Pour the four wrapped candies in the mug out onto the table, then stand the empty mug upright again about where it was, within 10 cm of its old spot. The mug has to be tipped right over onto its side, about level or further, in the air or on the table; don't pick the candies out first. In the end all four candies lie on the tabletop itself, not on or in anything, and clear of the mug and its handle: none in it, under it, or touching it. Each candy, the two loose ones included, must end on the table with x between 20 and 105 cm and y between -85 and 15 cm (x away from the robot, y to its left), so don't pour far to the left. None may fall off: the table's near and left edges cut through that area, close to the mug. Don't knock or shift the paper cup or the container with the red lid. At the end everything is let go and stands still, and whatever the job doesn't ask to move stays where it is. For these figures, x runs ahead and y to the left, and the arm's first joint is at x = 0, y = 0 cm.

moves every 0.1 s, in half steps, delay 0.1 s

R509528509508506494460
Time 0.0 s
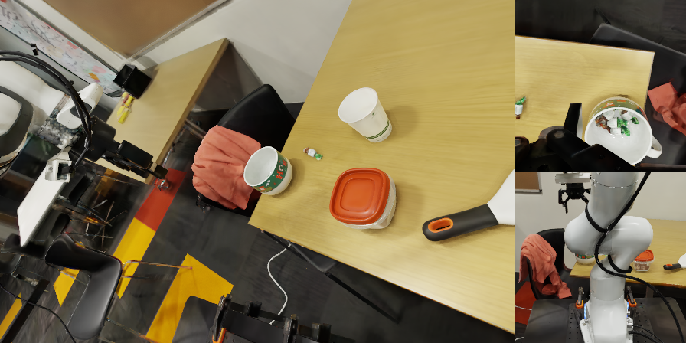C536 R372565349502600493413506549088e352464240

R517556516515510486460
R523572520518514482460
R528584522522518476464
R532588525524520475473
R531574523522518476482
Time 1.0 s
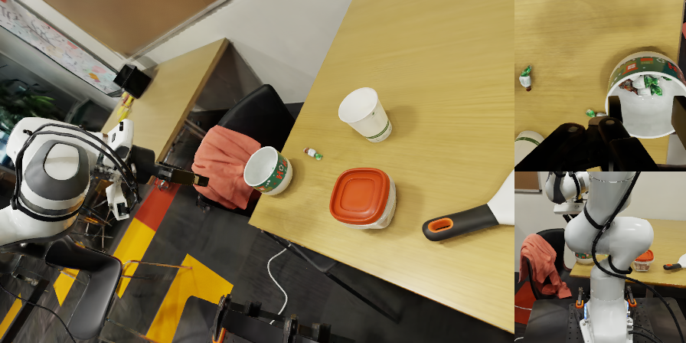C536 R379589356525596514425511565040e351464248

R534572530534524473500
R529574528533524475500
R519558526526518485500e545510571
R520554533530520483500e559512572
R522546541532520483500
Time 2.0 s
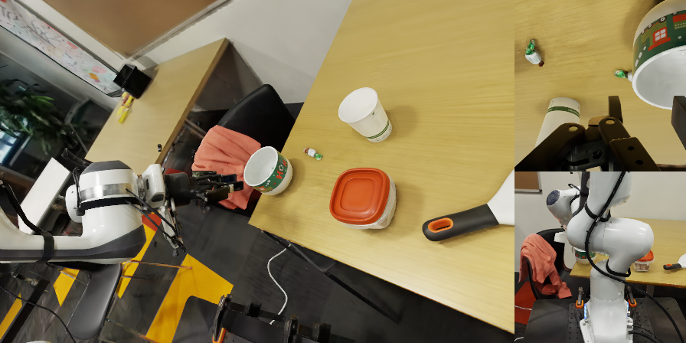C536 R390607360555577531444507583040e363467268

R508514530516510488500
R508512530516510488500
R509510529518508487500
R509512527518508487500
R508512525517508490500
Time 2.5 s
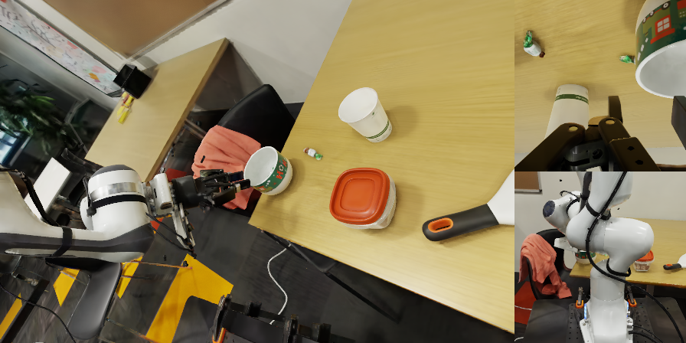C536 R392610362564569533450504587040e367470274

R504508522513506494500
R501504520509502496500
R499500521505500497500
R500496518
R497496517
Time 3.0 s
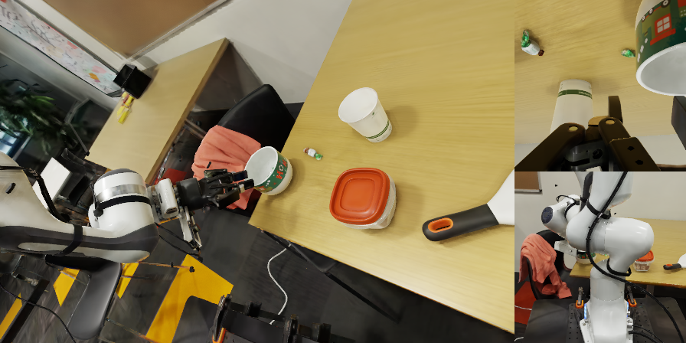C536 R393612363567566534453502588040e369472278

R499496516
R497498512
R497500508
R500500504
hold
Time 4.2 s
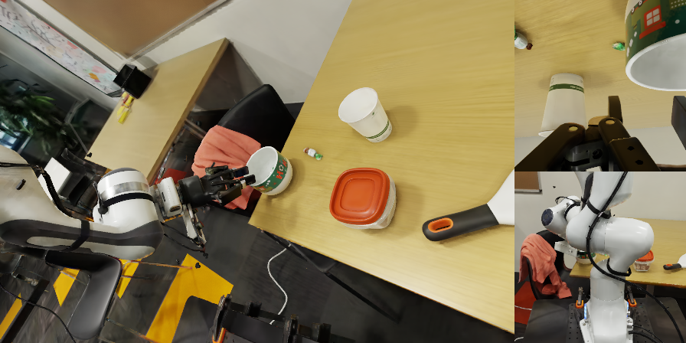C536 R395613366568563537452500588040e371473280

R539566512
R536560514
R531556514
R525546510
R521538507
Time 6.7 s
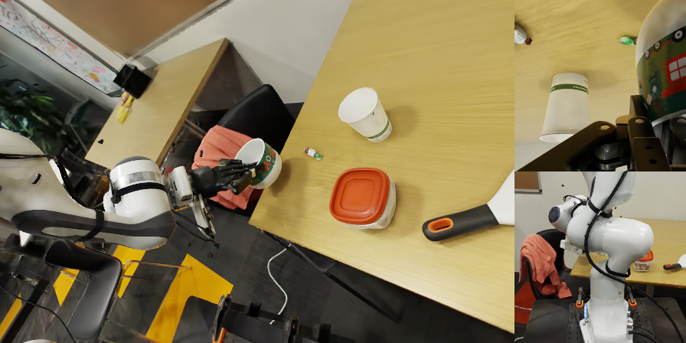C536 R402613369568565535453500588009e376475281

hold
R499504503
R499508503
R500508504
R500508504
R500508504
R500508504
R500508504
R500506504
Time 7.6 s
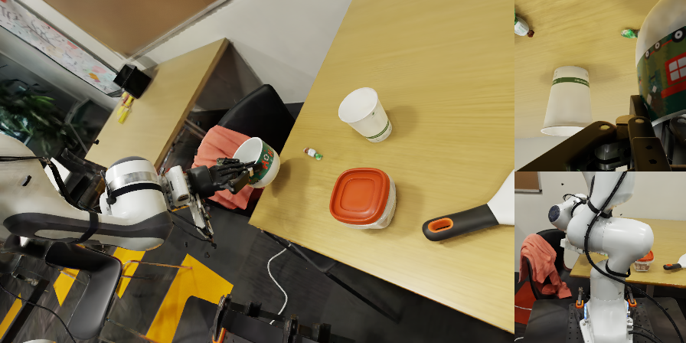C536 R402611368568564536453500588009e375473279

R501504506
R503502505
R503500505
R503498505
R502498504
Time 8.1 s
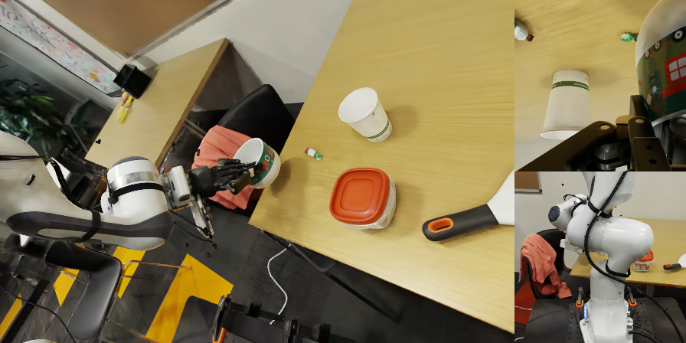C536 R402612369567565535453500588009e375474280

hold
hold
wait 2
R523460489505510511491
R546422480509520522491
R568384472504530531491
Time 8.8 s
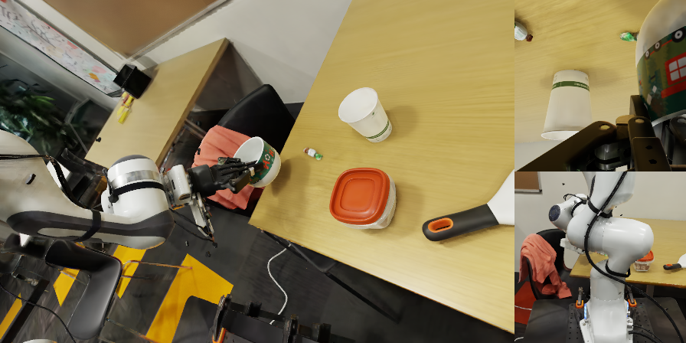C536 R403612369567566534456498590009e375473278

R584354466500532531491
R561376475501520520491
R561382475501520520491
R566392471499524525491
R583402465496532533491
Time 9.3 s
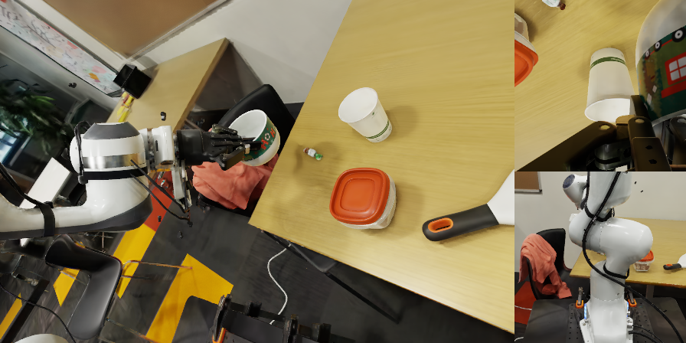C536 R417593365559578520475494597009e365467265

R602402468498534537491
R603418479500532533491
R599436484500530531491
R582458490500526527491
R578474496500526529491
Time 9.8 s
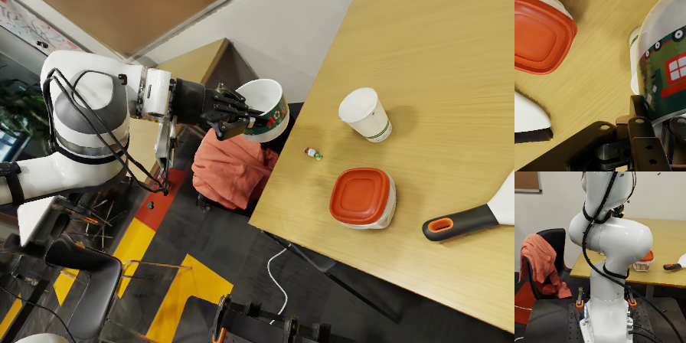C536 R435578359544589507498493600009e362465260

R580486501501526530491
R576494506500524529491
R584502508503526530491
R587508511504528531491
R578510514503524530491
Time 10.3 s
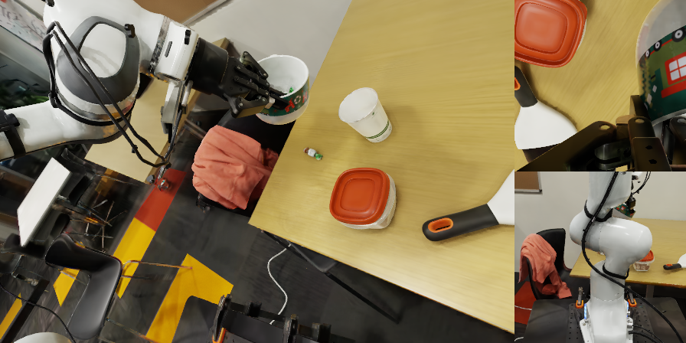C536 R449575357530595502517493598009e370467263

R581516516506526531491
R585522519507528532491
R574522520508524530491
R579530522508526530491
R580538524510528531491
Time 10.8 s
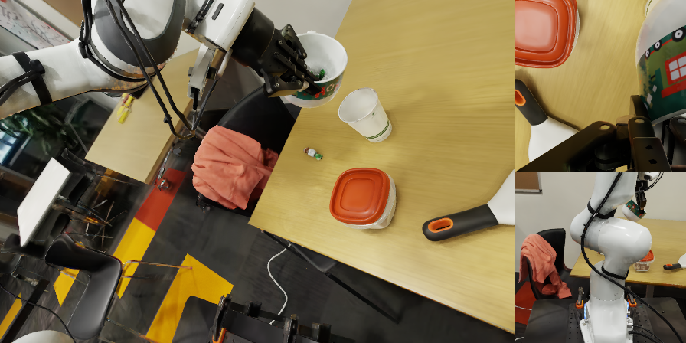C536 R464578356514599501534494594009e384472268

R569536524509524529491
R570544526512526530491
R571548528515528531491
R565546529514526529491
R565552529516526528491
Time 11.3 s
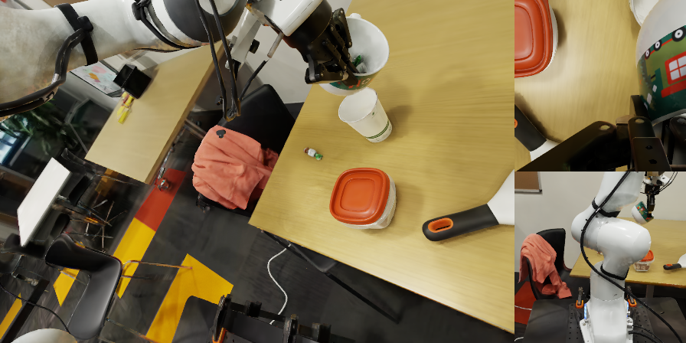C536 R477586358499600506550495586009e398481272

R566558531516528528491e577576532
R558554532515526526491e569574529
R557560535517528527491
R556564538520528528491
R546556536518526524491
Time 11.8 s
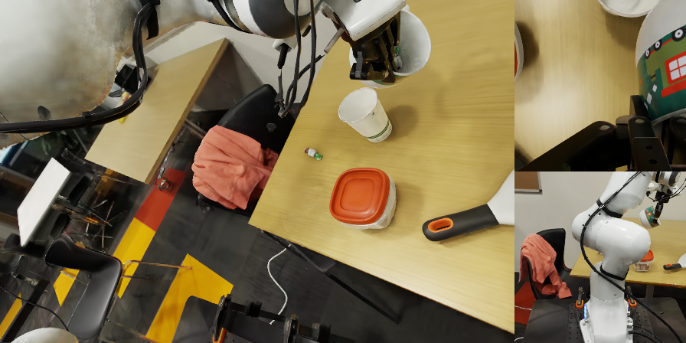C536 R488597360487598516565496576009e411492275

R550560534519528526491
R549564537522532527491
R540552536520528524491
R537558540524532526491
R538564546526536527491
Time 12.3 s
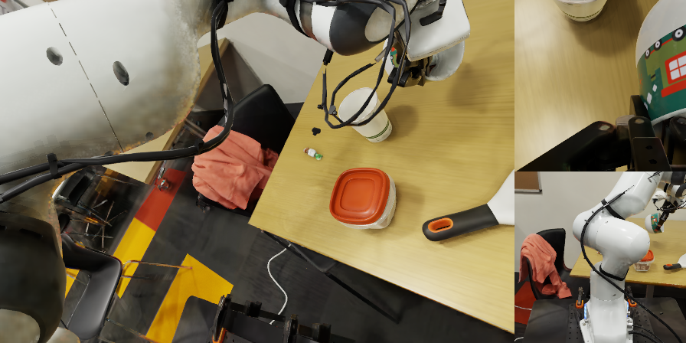C536 R497609362479593529576497564009e421505276

R528546544524530522491
R529552546526532521491
R528554549530538521491
R523552553535542523491
R520552550538546524491
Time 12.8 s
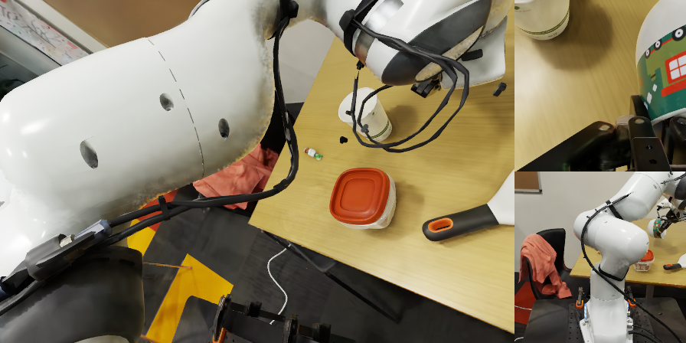C536 R502620366475585546587499550009e427516274

R510538548540544523491
R501524548541540520491
R488508550540530519491
R478498551539520517491
R472492558541512516491
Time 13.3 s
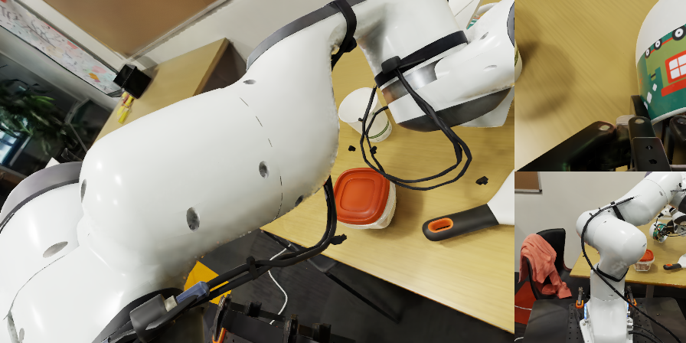C536 R505627373479569569596501528009e432525269

R471492560541508516491
R472494562541504516491
R477496558537504513491
R484494554535502512491e509554500
R489492543525502510491
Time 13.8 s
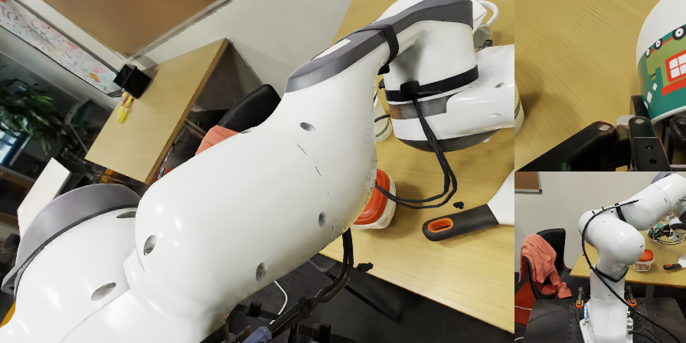C536 R501627381477552583597503525009e435531265

R492488539522500509491
R490486538520500508491
R487486542521500507491
R483490544522500509491
R482492542522498509491
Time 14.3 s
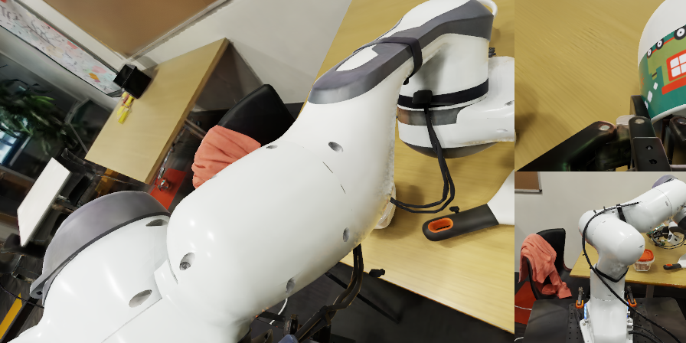C536 R501627384477543587597503524009e436537265

R484492536520498510491
R489492528517500507491
R491490522514500506491
R490488520512500506491
R489486519510498506491
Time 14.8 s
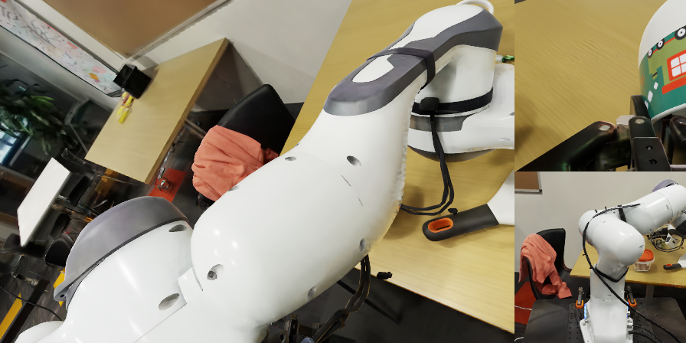C536 R500628387476538590597503524009e436541265

R489484519509498505491
R490488516506498504491
R492494511
R494500505
R497502504
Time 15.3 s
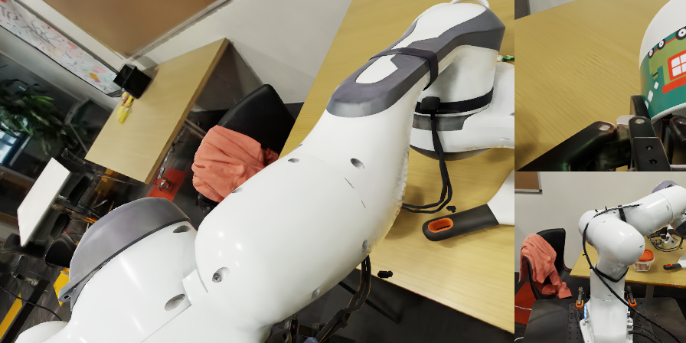C536 R499626389475533591597505525009e436542266

hold
hold
hold
hold
hold
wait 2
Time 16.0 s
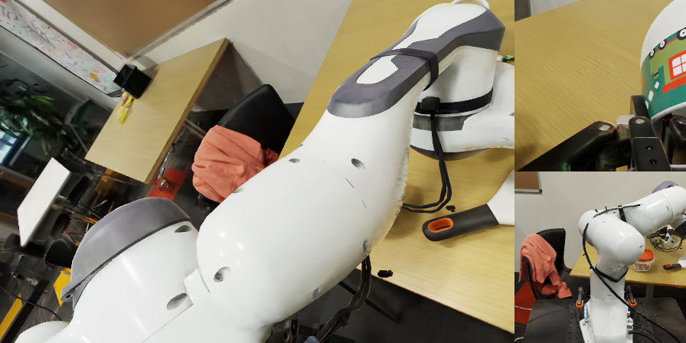C536 R499626390475533591597505525009e436541266

hold
R501504497
R501504497
R487468486487490495492
R475432476476480492492
R458404467464470486492
R440388458455464484492
R425394450448462480492
R414410441446464479492
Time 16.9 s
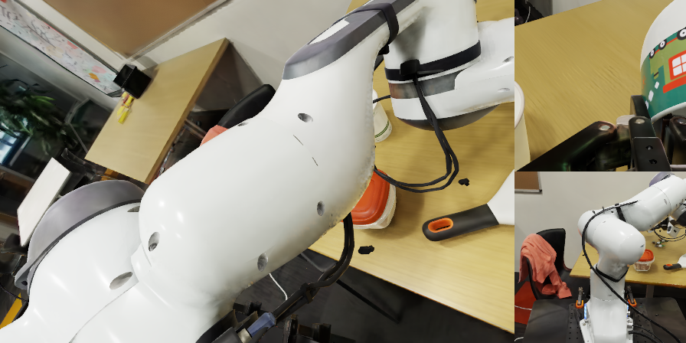C536 R496613389466543584593500537009e434531268

R407430436447466477492
R405442432448466476492
R404454429449468473492
R405460428450468471492
R429476436463478478492
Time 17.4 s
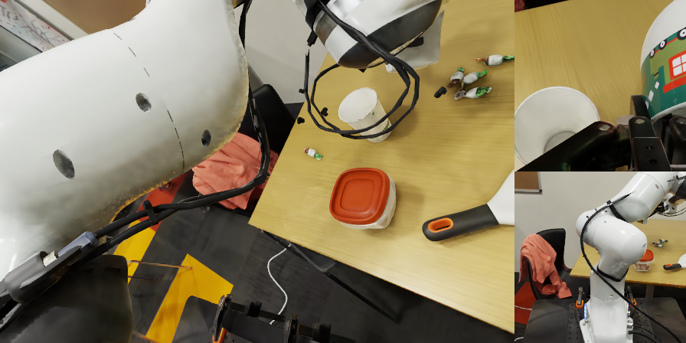C536 R481598386458567561581498559009e425509271

R429476436465480477492
R429476434466478474492
R443484437470484479492
R433480439469482473492
R425476441467478469492
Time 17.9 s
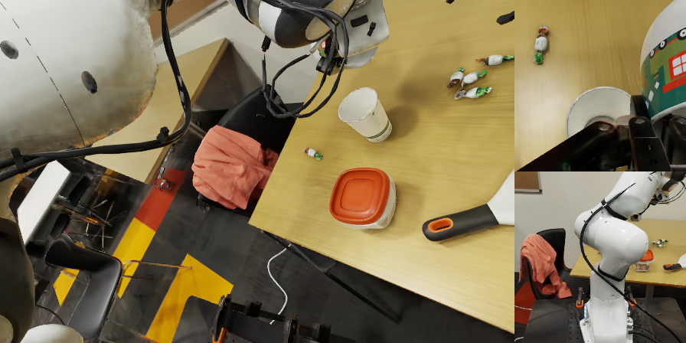C536 R469592382459580543570497571009e416497273

R442484444472484474492
R434484445472482469492
R428486442472480465492
R449494445477486471492
R441494446477484467492
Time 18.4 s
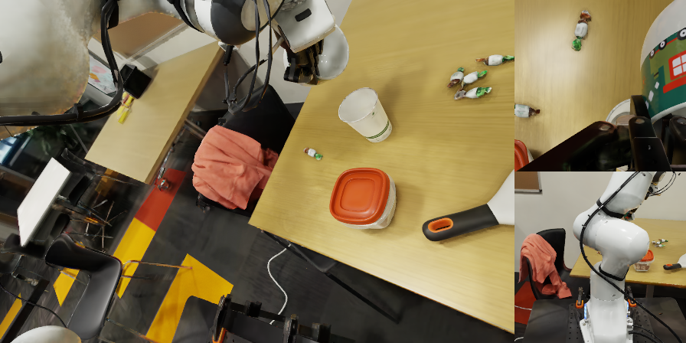C536 R455588379466590526557498582009e406487274

R437496448479480461492
R428500448478476455492
R418500449478472450492
R414502450481472447492
R416504450483470446492
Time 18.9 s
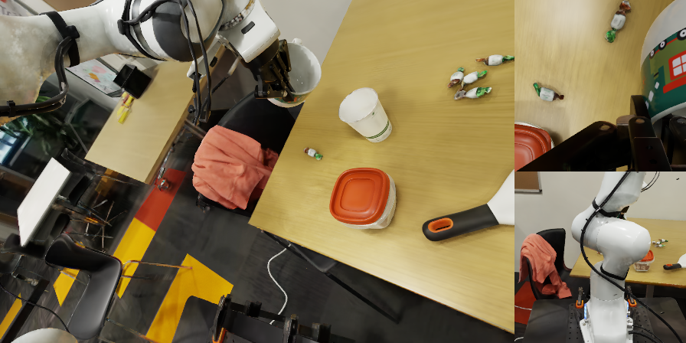C536 R441587376481597511541497591009e394479274

R418512450487470446492
R423516451490470447492
R426522453495470447492
R430526456496468446492
R434530461499468447492
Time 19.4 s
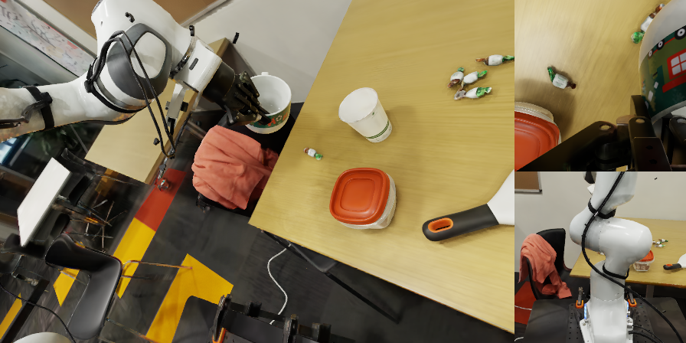C536 R424590373508600503519496598009e380472272

R435532462502468448492
R440534467505466451492
R441536470508466452492
R448540474511464453492
R449542478511464455492
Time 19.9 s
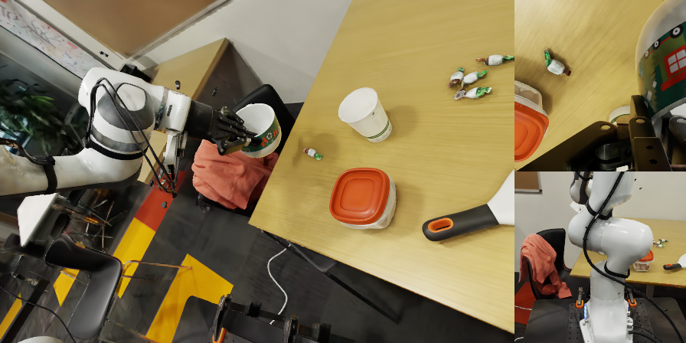C536 R412598371536593506496495600009e373470272

R453548480512464456492
R453554485514462460492
R459564489515462462492
R467570487515464462492
R477576489517466465492
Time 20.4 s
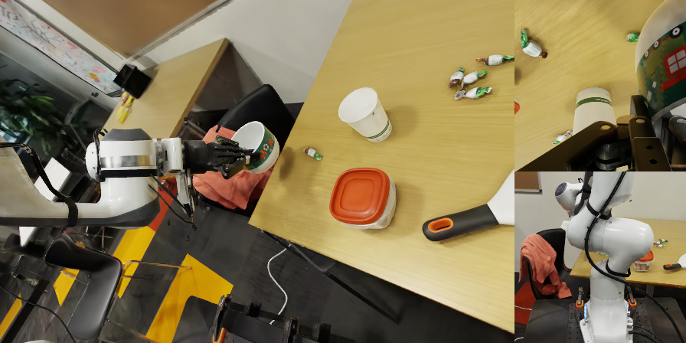C536 R405606370558578523471493595009e372471275

R482576491517468470492
R485566492514474478492e514528549
R489558490509482487492e513526540
R490548489505488496492
R490538489504492498492
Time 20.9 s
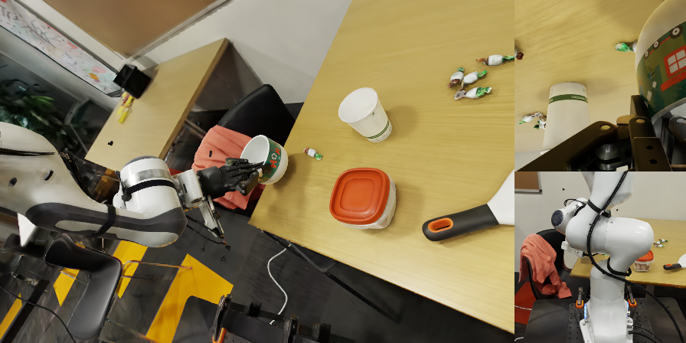C536 R404618371567564538456493590009e377477285

R494530492503494501492
R495526494503494501492
R493526495501494502492
R490526494501494502492
R490528494501494502492
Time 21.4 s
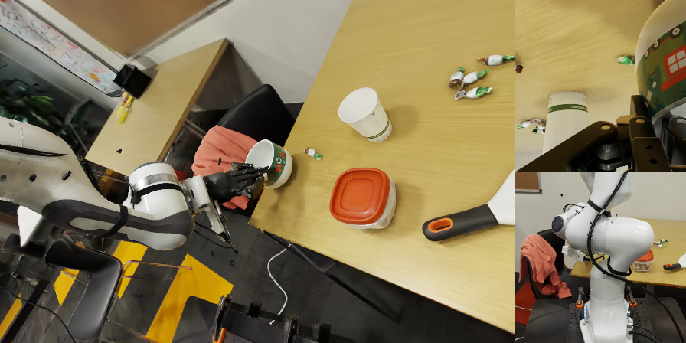C536 R404623370567564538455493589009e379480288

R490524494504494503492e523512507
R490518494504494503492e521510503
R490514494502494504492
R491510491502496504492
R491508491502494504492
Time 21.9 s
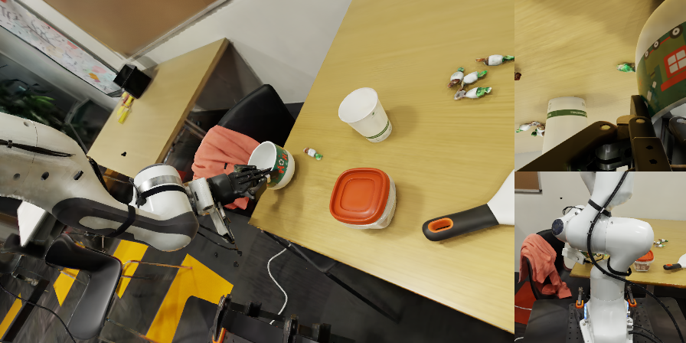C536 R404625371567563539455493589009e381482290

R490508489502494504492
R492508488
R493508486
R493508486
R491506486
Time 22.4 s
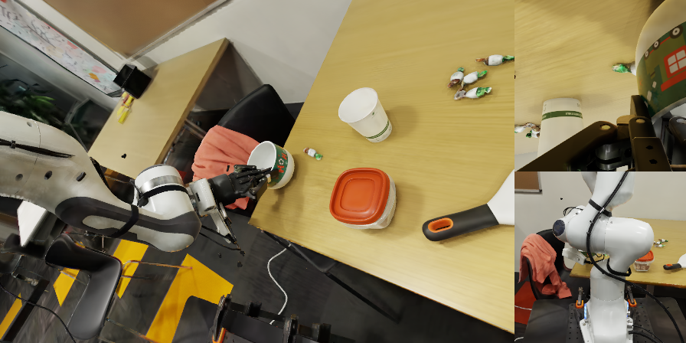C536 R404625371566563541453491588009e382482290

R491506486
R492506488
R493506490
R496504491
R497504493
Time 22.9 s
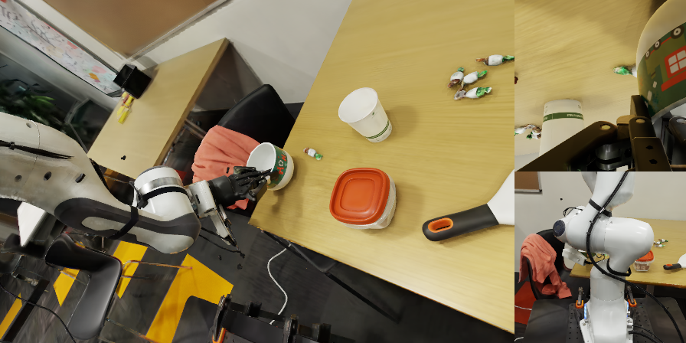C536 R403625370566563541453491588009e382482289

R497504495
R498504496
R499504498
R499504498
R499504498
R499504498
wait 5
R500502500498500501532
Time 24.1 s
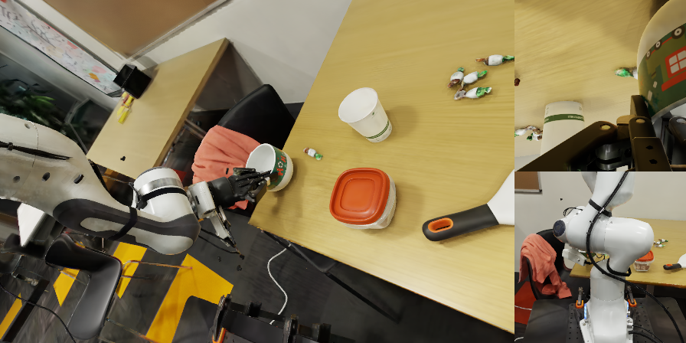C536 R403626369565563541453491588009e382481289

R500502500498500501532
R500498500497500499531
R504490505501502497521
R496468502500502496513
R489446496500502496505e477470462
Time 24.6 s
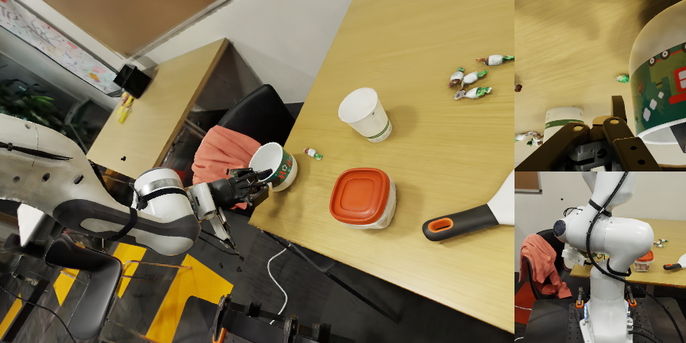C536 R402627368564565541453491588038e381481288

R472404489500502496540e444442429
R460368481502500495540
R457338474504500494540
R477362475504500489540
R478358468505500487531
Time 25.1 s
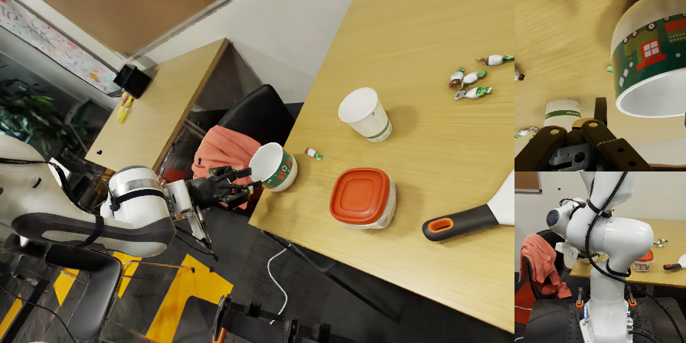C536 R393615367562568539454491588061e373474280

R482372467503500488523
R479378470504500489514
R492402479504500489506
R502428486506500488500
R508454489504502489500
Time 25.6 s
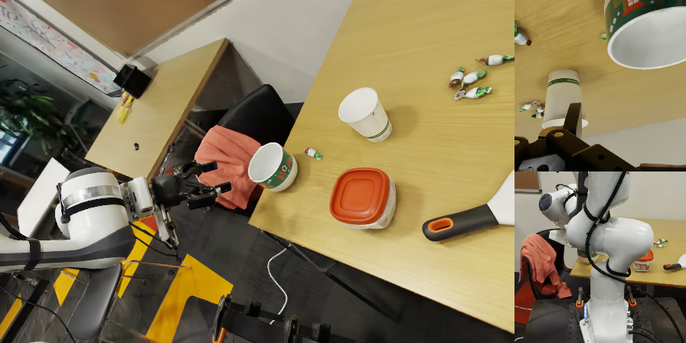C536 R387598363562567540453491588089e356466263

R510472493502502490500
R508480498501502493500
R507480501501500493500
R506482504501500493500
R507484501501502493500
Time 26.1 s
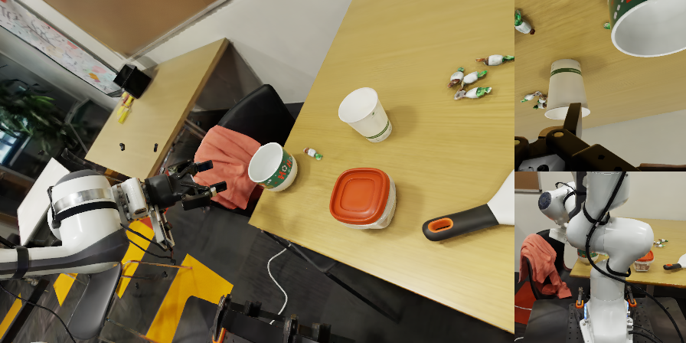C536 R387595362564566541453491588089e352465259

R506490499
R506496499
R506500499
R504502500
hold
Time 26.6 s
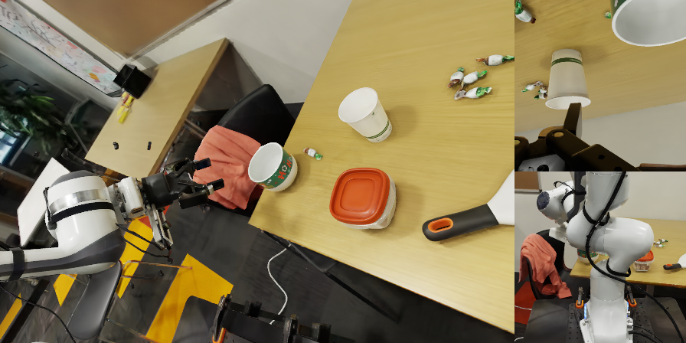C536 R388593362566563541453492588089e351465258

hold
hold
hold
hold
hold
R498504501
R498504501
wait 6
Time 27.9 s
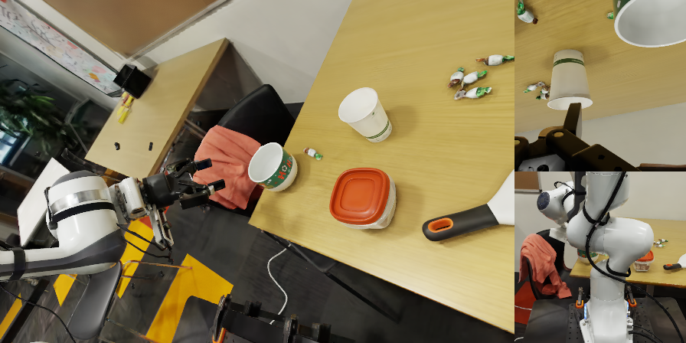C536 R388593361566564540454492588089e351465258

hold
hold
hold
hold
